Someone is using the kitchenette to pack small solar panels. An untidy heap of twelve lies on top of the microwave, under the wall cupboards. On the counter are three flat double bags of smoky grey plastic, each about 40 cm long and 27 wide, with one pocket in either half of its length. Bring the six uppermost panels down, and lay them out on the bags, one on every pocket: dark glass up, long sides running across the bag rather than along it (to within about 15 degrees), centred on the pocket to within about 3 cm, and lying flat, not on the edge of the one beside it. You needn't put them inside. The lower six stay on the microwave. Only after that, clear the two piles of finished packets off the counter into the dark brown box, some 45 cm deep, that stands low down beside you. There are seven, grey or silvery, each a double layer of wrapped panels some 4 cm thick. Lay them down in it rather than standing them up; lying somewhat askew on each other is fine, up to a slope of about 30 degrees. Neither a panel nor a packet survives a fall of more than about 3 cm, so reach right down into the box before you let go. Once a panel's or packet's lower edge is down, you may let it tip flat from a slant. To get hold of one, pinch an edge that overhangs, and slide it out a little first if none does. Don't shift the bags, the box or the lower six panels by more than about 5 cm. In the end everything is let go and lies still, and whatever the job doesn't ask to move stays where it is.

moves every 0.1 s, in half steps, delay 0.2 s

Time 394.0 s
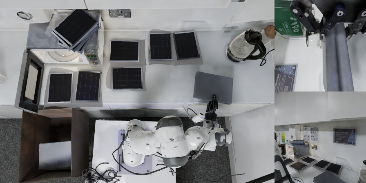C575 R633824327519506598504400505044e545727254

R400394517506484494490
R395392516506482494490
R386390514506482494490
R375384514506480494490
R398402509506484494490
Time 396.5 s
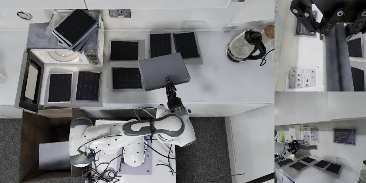C575 R546758334477521595497402521044e444743255

R486486490
R494486490
R495484491
R497484492
R501486494
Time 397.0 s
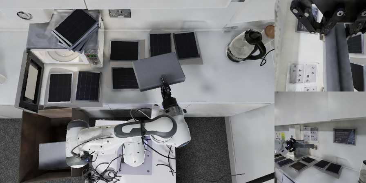C575 R540756333476522595496402521044e438750253

R502490496
R504494500
R503494501
R502496503
R502496503
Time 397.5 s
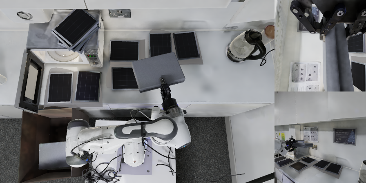C575 R540755332476520595496402520044e438750254

R500498504
hold
R500502504
R500502504
hold
hold
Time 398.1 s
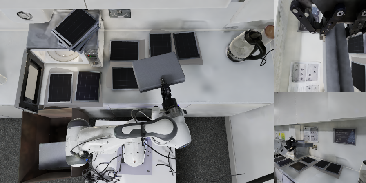C575 R540754332476520595495402520044e438750254

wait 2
R500500500e501498497
R495500503498496501490e504494491
R485502509497492499490e506490480
R470502516494484499490e511484465
R454502524494476499490e519478446
R440502528492470498490e529470428
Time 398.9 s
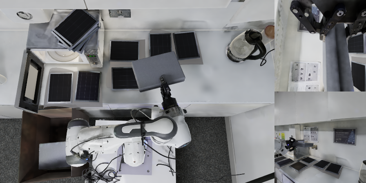C575 R539754333475521595494402520044e438750253

R427506531489464497490e539462415
R418508532485458495490e551454407
R411510531484454493490e564448402
R406510530483450492490e577444401
R400512529485446491490e590440402
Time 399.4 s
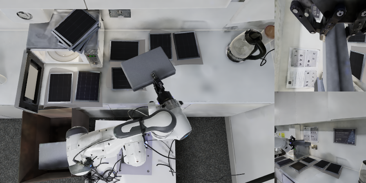C575 R527754338459525588488403522044e442747244

R394512526484442489490e603438404
R387514523484440486490e616436410
R381514517485436483490e628436418
R375514511487434482490e637436429
R368516504487430480490e644438444
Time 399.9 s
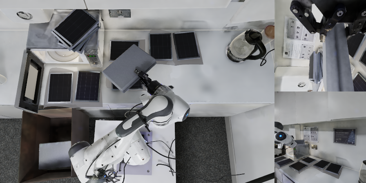C575 R505756343433535566474406524044e454739228

R364518497489428479490e650438461
R363520491491426477490e653440481
R360520483492424476490e653442500
R358522475496422474490e648446519
R355524467498420473490e641450538
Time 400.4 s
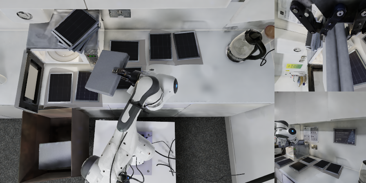C575 R477759342417547529455412514044e476730218

R354526458502420473490e628454555
R354528449505418474490e615458568
R356530441508418474490e599462580
R357532433510418475490e582466591
R359532425513420475490e564470597
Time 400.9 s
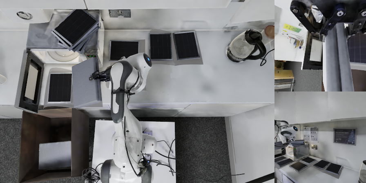C575 R447764333420559486442419489044e498723223

R364534417516420476490e548474600
R368534408517420478490e530478599
R374534402520422478490e513482598
R379534396522424482490e497486591
R386534392523426484490e484490585
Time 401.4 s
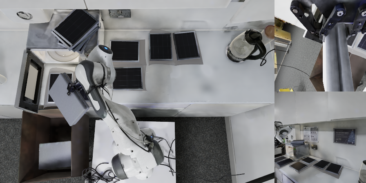C575 R419770315443569455446428457044e508718237

R396532388523428488490e474492575
R404532386524430490490e466496566
R413530387524432492490e459498556
R423528387524436492490e456500546
R431526392525440494490e455502537
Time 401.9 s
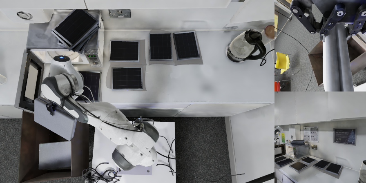C575 R397777291472577443466436431044e505716250

R440524399524444497490e456502527
R449520407522450498490e459504521
R458518418521454499490e463504513
R468514428520460502490e468504508
R474510443518466503490e474504504
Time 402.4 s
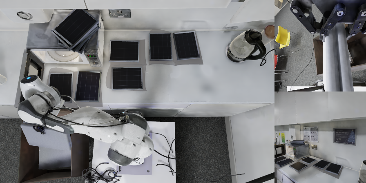C575 R385782269494582443489443418044e498716256

R481506458517472504490e482502502
R487502475515478502490e488502500
R494498490514484503490e496500500
R497496499514488503490
R499496503512490504490
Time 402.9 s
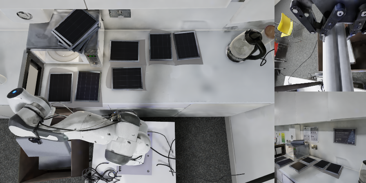C575 R381785258503584446501446416044e493717257

R500496504512490504490
R501496502512490504490
R500496500512490504490
R501496497509492504490
R501496497507494503490
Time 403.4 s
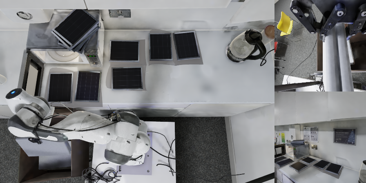C575 R381785259503585448503448415044e492717258

hold
R504498502
R504498502
R504498502
hold
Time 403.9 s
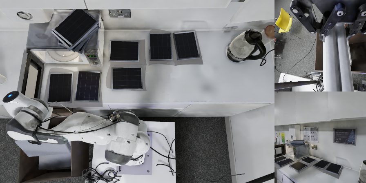C575 R380785258504587451506451413044e492717257

R503500498
R503502498
R503502498
R503504498
R486520481
R470538462
R461544456
R450556446
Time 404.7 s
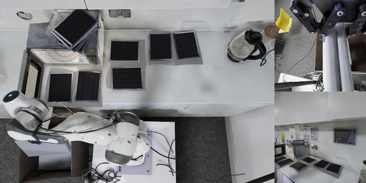C575 R380785258503587452507451413044e492717257

R441560442
R444552448498506497490
R442552444498506497490
R438552442498506497490
R443544446496506498490
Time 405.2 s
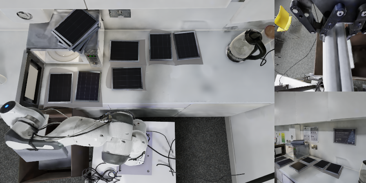C575 R373794250504588453509453412044e487718257

R439546443496506498490
R434546442496506498490
R437540447496508498490
R448556454495506496490
R459570464495506496490
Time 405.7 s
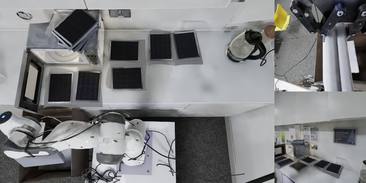C575 R365804241504589455509455411044e480720257

R469568472493506497490
R476578477493506497490
R486584478493506497490
R493570481494504499490
R497576480
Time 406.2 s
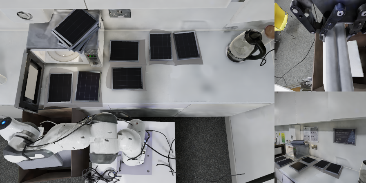C575 R360817237504589455507455411044e472723257

R498580478
R499568479
R501576478
R501582478
R499570479
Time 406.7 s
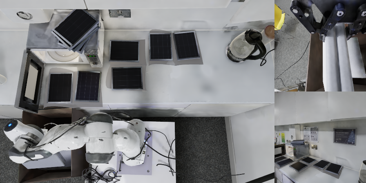C575 R359831235504589455506455411044e467725258

R501576478
R500582477
R501570478
R502576473
R503582467
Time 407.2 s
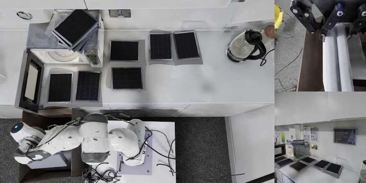C575 R359845234504589455506455411044e461729258

R503568470
R503566475
R505562481
R502556485
R503550486
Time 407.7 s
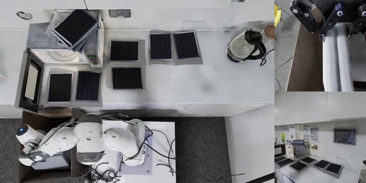C575 R359858231504589455506455411044e455733258

R503538486
R505526485
R502514485494500499519
R502508485494500499519
R501504483496500500519
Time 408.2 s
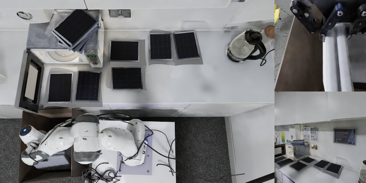C575 R359865232504589455506455411044e452736258

R505508485494500499512
R511526503496500498513
R513542520495500496510
R513560537495500496517
R511572548495500496509
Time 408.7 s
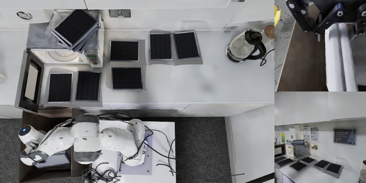C575 R357864231502589454506454411070e451736259

R508584547498500497512
R505590542498500497505
R503594528
R503598517
R505602497
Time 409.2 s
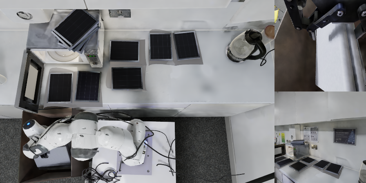C575 R358873241502589454506454411088e448740262

R505606478495498496500
R507584454493498497500
R508562436493498497500
R506538437493498497500
R505524447
